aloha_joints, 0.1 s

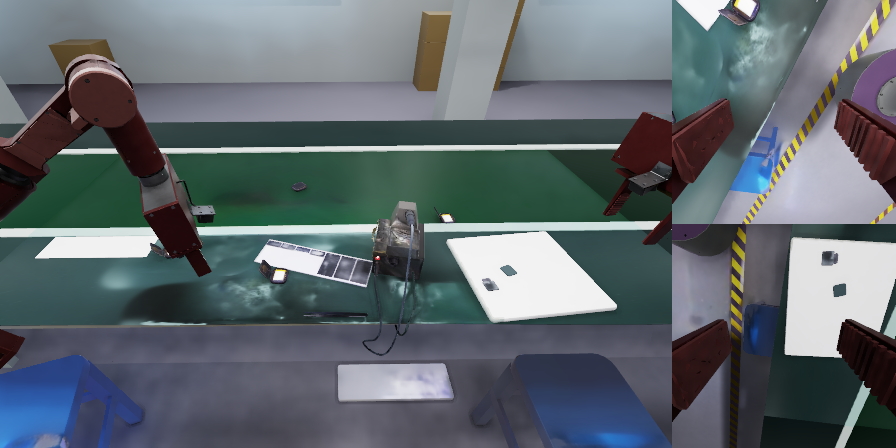R joints 56 55 -30 -49 122 95 -90, 683 -492 273, -3 11 -99, 98 18 -1, 70. L joints -21 74 -35 -78 -75 114 5, 658 251 216, 5 -10 -99, -88 -48 0, 71. Base. Camera 255 0 611, 78 1 -63, 1 -100 0
[-0.367, 1.285, -0.611, -1.366, -1.309, 1.986, 0.095, 0.77, 0.979, 0.958, -0.524, -0.859, 2.122, 1.665, -1.577, 0.76, 0.000, 0.000, 0.000]

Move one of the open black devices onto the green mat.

[-0.367, 1.285, -0.611, -1.366, -1.309, 1.986, 0.095, 0.76, 0.979, 0.958, -0.524, -0.859, 2.122, 1.665, -1.576, 0.75, 0.009, 0.005, 0.000]
